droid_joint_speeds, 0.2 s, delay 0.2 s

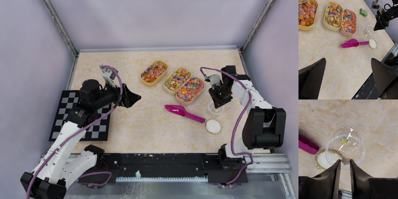R joints -1 86 61 -52 -6 -27, 278 -306 88, 22 11 -97, 46 -89 0, 18. L joints -21 48 47 -18 27 -20, 240 125 273, 63 -72 -29, -57 -68 47, 86. Camera -171 20 953, 49 3 -87, 1 -100 -4

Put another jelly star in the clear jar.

[0.00, 0.06, -0.13, 0.19, 0.00, 0.00, 0.87, 0.00, 0.00, 0.00, 0.00, 0.00, 0.00, 0.00]
